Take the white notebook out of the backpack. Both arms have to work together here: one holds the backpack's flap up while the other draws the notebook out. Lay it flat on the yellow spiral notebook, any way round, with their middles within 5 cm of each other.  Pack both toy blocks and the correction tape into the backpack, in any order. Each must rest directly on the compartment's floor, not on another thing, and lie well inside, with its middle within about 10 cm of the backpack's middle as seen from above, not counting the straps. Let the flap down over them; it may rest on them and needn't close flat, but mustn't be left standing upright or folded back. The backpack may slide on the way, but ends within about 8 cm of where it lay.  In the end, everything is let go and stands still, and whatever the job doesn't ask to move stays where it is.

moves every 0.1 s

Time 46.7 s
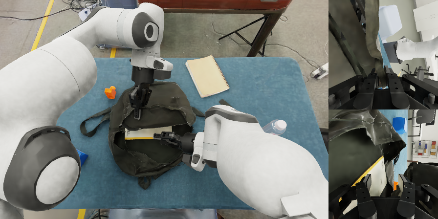C567 R492693300414544525458410513050e538559231 L475659311484562423468423445009e438584262

hold
hold
R501502499
R501503499
R501502500
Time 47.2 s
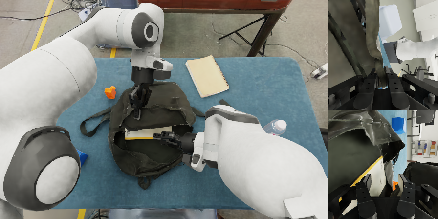C567 R491692300414544525458410513050e538559230 L475659311484562423468423445009e438584262

R501502500
R501502501
R501502501
R501502501
R501502501500500499460
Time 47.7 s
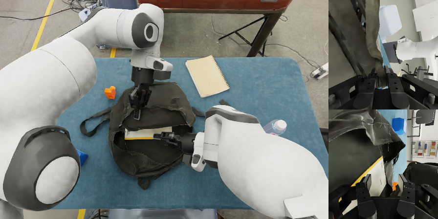C567 R492692300414544525458410513048e538559230 L475660311484561423467423445009e438584262

R500502501500500499460
R500501501500500499460
R500501501500500499463
R499501501500500500472
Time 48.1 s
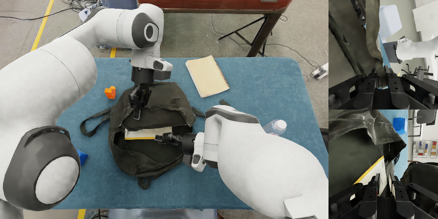C567 R492693300414545525457411513014e538559230 L475660311484561423467423445009e438584262

R499500501500500500482
R499500501500500500491
hold
hold
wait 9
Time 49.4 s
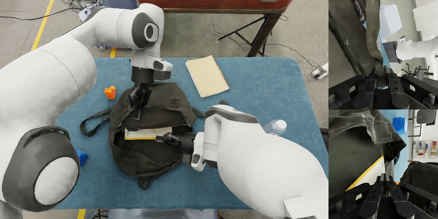C567 R492692300414545525457411513001e538559230 L475659311483562423467423445009e438583262

R499503500504500494539
R498506500507501488539
R496506500510501483536 L499500499500502500491
R494504499512501481527 L499500497500504500491
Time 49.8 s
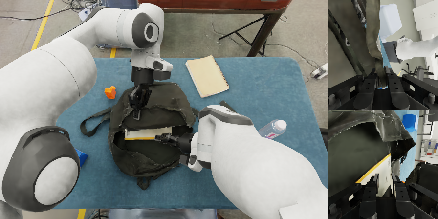C567 R492696301420554528446416509026e537558228 L475659311483562423467423445009e438583262

R494502498513500480518 L498499495500505500491
R496502498513500480509 L498499494500506500491
R499502498513501480500 L498499494500506500491
R500503499513501479500 L498499494500506500491
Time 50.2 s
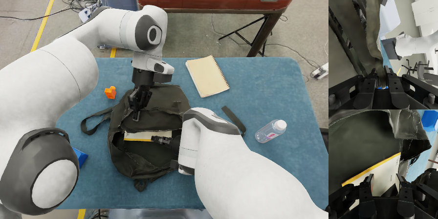C567 R491697300434566535430429501040e535557223 L474659309478562424464423448009e439582261

R501504499512500479500 L498499494500506501491
R500505499511500478500 L498500494500506501491
R500506500510500478500 L498500494500507501491
R501507500510500478500 L498500495500507501491
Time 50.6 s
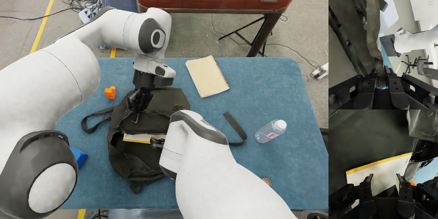C567 R490698300449574544416446495040e531557220 L474659308474561426460423450009e439581260

R502509503509498478500 L498500495500506500491
R505512507509496478500 L498500495500506500491
R507512510507496482500 L499500496500505500491
R507510510505498488500 L499499498501503501491
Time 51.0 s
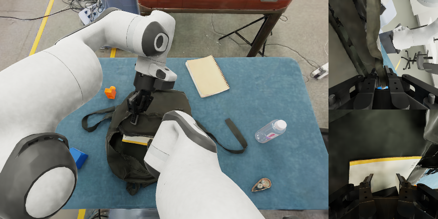C567 R490700299461579548408462489040e527558219 L473659306470561427458423453009e439580260

R507508509503499492500 L500499499
R507506507502500495500
R506504506502500496500
R505503505501500497500
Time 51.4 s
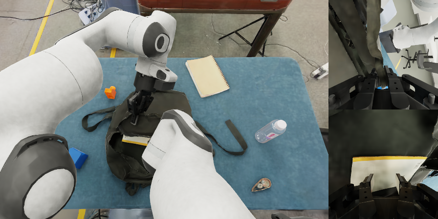C567 R490701301464579549407466488040e524559220 L473659306469562428458423452009e440579259

R504503503
R502503502
R501502502
R501501502
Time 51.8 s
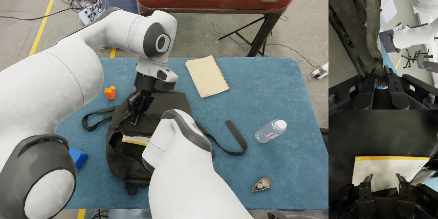C567 R491701301466580550406467488040e523560220 L473659306469562428458423452009e440579259

hold
hold
hold
hold
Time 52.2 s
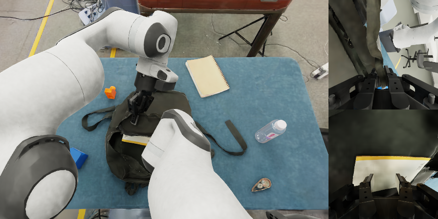C567 R491702301466580550406467488040e523560221 L473659306468562428458423452009e440579259

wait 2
R500508503504501500500
R499516506507501500500
R499520505506501500500
R498522502504499500500e469515496
